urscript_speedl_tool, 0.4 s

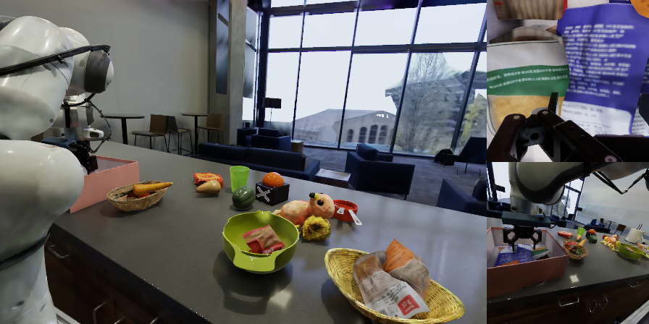R -654 323 943, 0 100 1, -94 -1 34, 82. Camera 382, 1 23 97, 100 -4 0

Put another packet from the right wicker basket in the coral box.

speedl(in_tool([0.018, -0.081, -0.174, 0.01, 0.00, -0.04]), a=5)
rq_move(16)
